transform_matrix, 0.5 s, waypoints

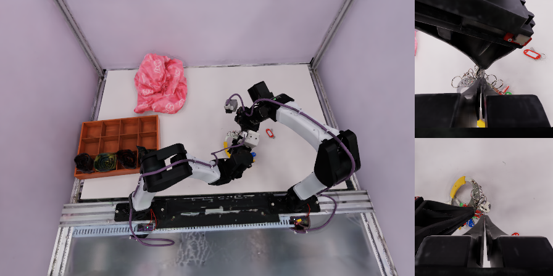R 289 -119 119, 16 51 -84, 95 -32 -1, 3. L 262 -107 103, 94 -30 -15, -32 -92 -21, 2. Camera -177 47 947, 47 -2 -89, -5 -100 0
right matrix: 0.279 0.946 0.163 0.289 0.797 -0.323 0.510 -0.119 0.535 -0.012 -0.845 0.119; gripper: 0.003
left matrix: 0.074 -0.323 0.943 0.262 -0.241 -0.924 -0.297 -0.107 0.968 -0.206 -0.147 0.103; gripper: 0.002

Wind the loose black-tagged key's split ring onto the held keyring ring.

right matrix: 0.335 0.938 0.085 0.292 0.910 -0.346 0.229 -0.118 0.244 0.001 -0.970 0.116; gripper: 0.000
left matrix: 0.065 -0.336 0.940 0.259 -0.259 -0.915 -0.309 -0.110 0.964 -0.223 -0.146 0.103; gripper: 0.000
